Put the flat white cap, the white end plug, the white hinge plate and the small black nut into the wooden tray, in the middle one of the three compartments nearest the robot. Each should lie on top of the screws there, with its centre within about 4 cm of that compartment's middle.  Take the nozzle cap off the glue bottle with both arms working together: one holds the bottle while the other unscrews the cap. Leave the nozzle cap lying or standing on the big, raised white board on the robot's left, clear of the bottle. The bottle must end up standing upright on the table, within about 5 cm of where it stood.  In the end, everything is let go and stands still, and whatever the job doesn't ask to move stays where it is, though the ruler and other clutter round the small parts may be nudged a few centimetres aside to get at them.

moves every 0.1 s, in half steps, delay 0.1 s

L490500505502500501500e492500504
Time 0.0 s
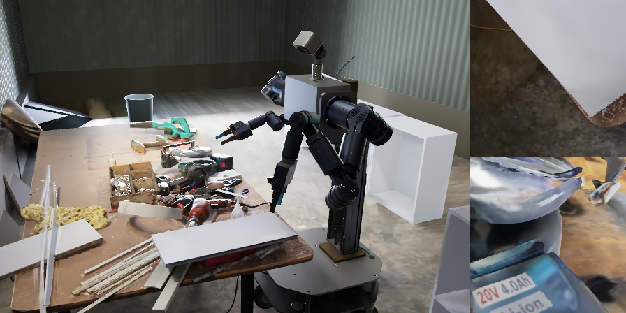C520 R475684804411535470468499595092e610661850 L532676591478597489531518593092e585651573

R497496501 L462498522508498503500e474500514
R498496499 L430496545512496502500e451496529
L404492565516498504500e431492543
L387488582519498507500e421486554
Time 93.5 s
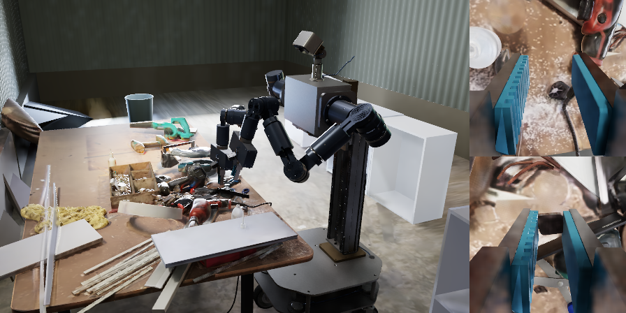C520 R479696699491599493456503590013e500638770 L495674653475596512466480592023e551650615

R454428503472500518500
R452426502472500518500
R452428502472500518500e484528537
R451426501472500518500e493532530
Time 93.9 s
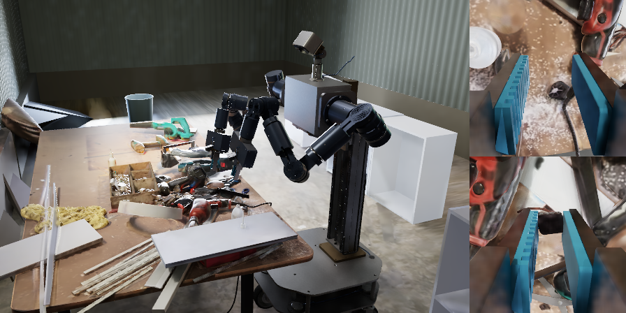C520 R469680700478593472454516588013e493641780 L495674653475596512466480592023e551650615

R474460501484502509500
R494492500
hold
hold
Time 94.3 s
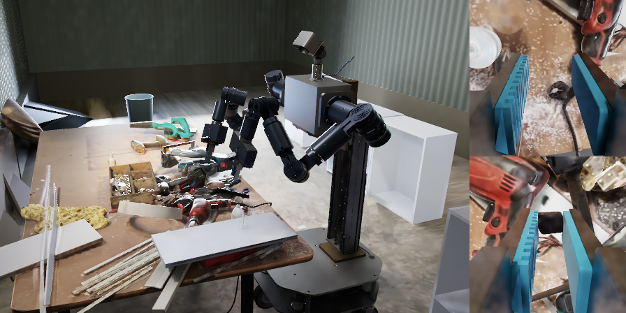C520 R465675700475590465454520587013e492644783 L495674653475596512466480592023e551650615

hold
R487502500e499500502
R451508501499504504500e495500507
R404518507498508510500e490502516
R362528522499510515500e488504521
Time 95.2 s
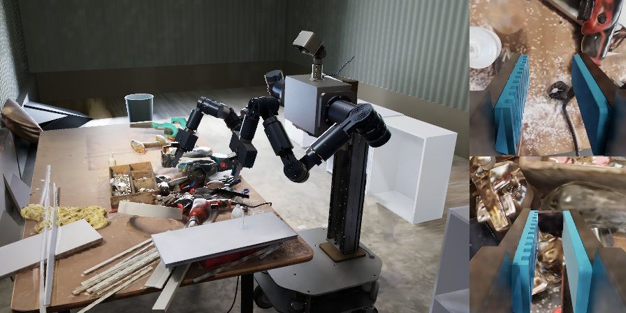C520 R416686714453584471459508591013e489645790 L495674653475596512466480592023e551650615

R346544618517506523500e488504528
R378538613518506519500e490500522
R412528589516504514500e493502519
R452518557510500508500e496500511
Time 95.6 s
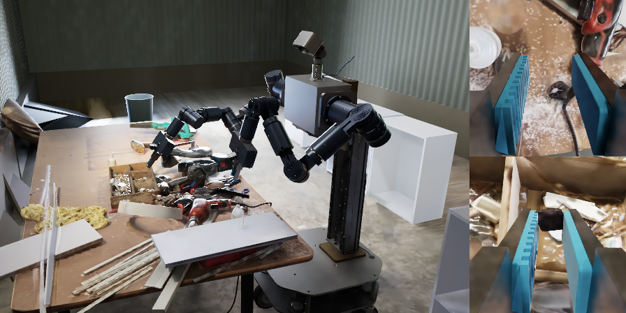C520 R389695738440579484463491592013e486646795 L495674653475596512466480592023e551650615

R484508522e500504506
R496502505
hold
hold
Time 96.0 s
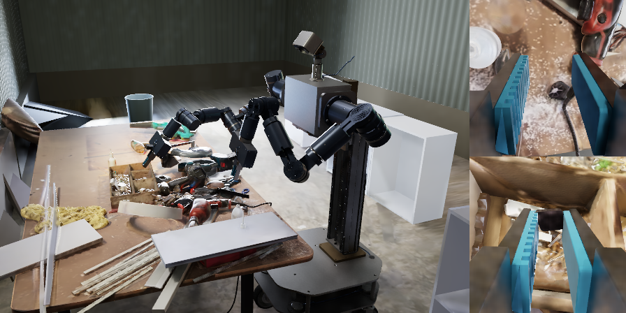C520 R386695740439578485463489592013e486646796 L495674653475596512466480592023e551650615

hold
R500512500
R498524499501500498500
R498528499
R498520499
R498518499501502498500
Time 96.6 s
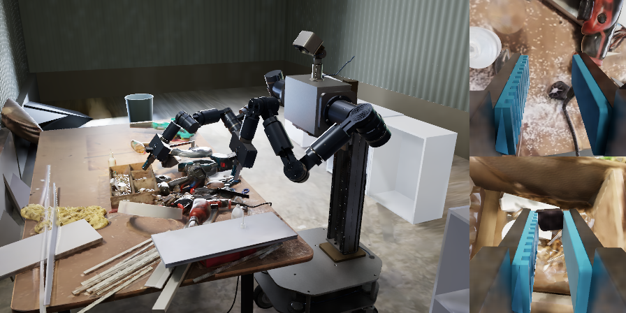C520 R385700741440578485463489592013e487646794 L495674653475596512466480592023e551650615

R498524499
R498526499501500498500
R498518499
R499518497
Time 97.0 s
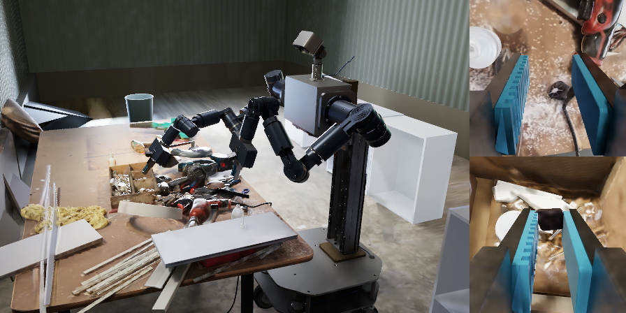C520 R385705741441579486464489593013e488646792 L495674653475596512466480592023e551650615

R499524497501500498500
R498522499
R499512497
R501510498
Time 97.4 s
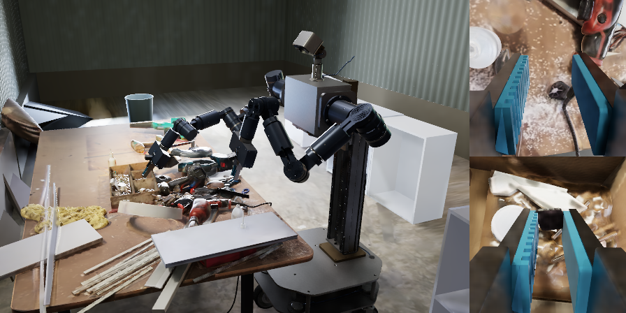C520 R384709741441580486463489592013e488644789 L495674653475596512466480592023e551650615

R500504500500500500514
R500500500500500500509
hold
hold
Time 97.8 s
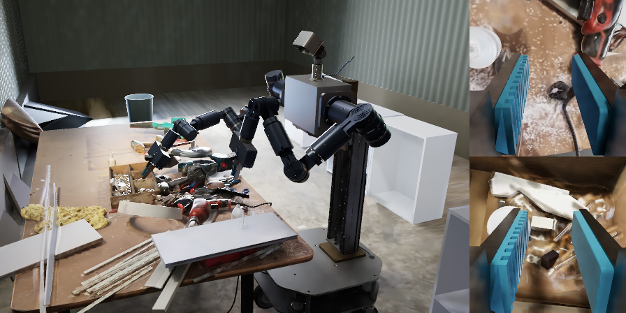C520 R384709740441579486463488592022e488644789 L495674653475596512466480592023e551650615

hold
hold
hold
R504460499
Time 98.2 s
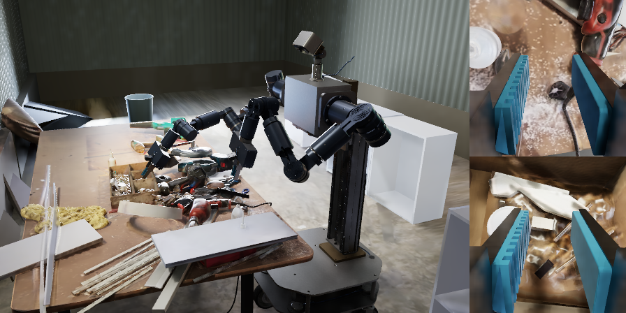C520 R384709740441579486463488592022e488644790 L495674653475596512466480592023e551650615

R508418501
R514408503499500502534
R518408498499500504534e482492538
R522410497498500506516e484492532
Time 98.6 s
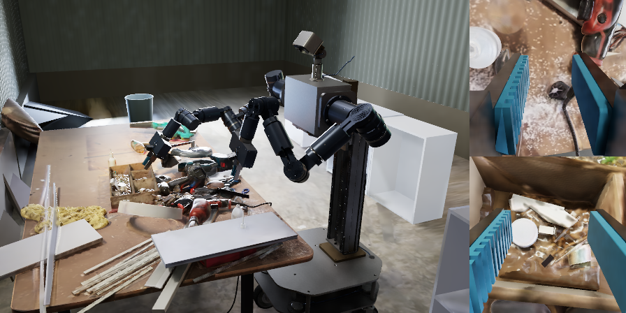C520 R388691739441579486463489592056e485644795 L495674653475596512466480592023e551650615

R527412497497500508500
R515452499
R504490501
R500498500
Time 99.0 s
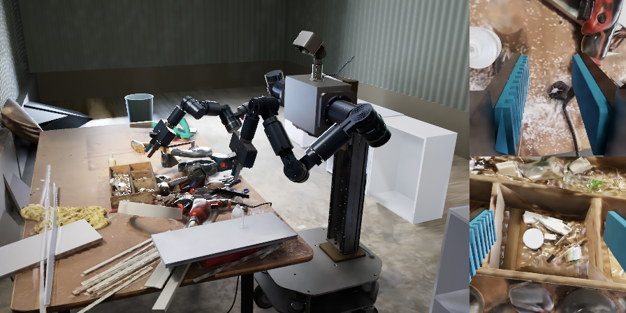C520 R392680739438577484463489592056e484643799 L495674653475596512466480592023e551650615

hold
hold
hold
hold
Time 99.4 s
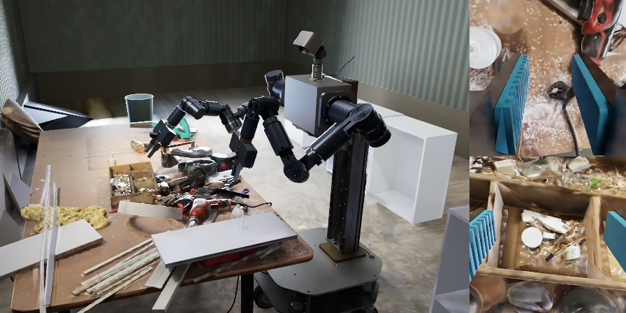C520 R392680739438577484463489592056e484643799 L495674653475596512466480592023e551650615

hold
hold
hold
hold
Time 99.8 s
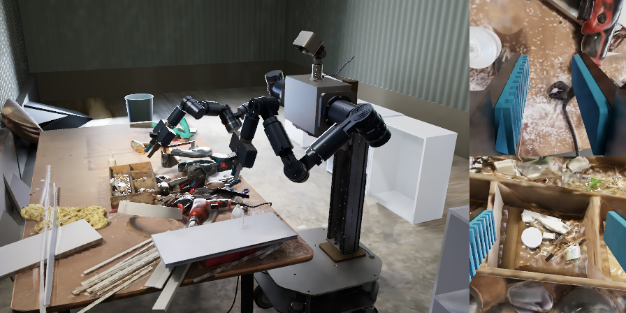C520 R392680739438577484463489592056e484643799 L495674653475596512466480592023e551650615

hold
hold
hold
hold
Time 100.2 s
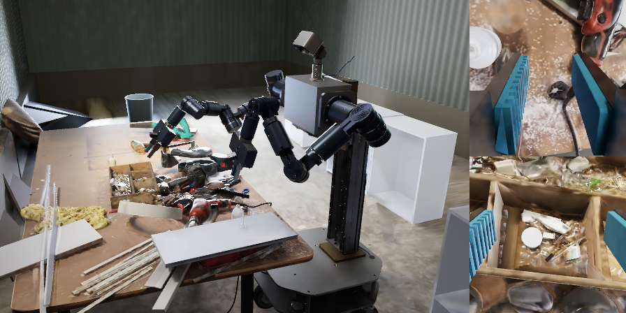C520 R392680739438577484463489592056e484643799 L495674653475596512466480592023e551650615

done
